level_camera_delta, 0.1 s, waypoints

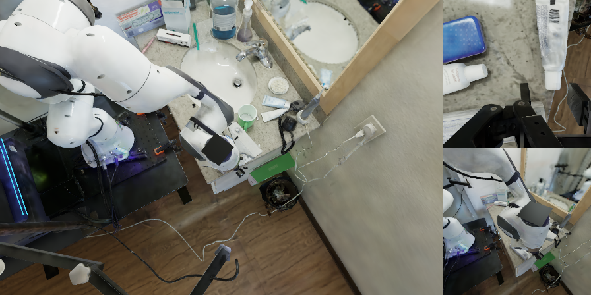R 44 903 219, 16 98 14, 63 1 -77, 39. Camera 957, 0 95 30, 100 0 0

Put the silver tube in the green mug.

R512522499499499499501
